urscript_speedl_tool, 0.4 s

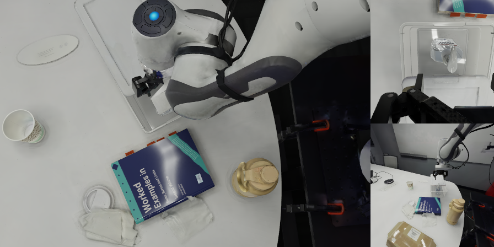R -49 898 293, 0 100 0, -88 0 -48, 88. Camera 1130, 0 98 21, 100 0 0

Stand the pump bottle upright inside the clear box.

speedl(in_tool([0.000, 0.001, 0.000, 0.00, 0.00, 0.00]), a=5)
rq_move(0)
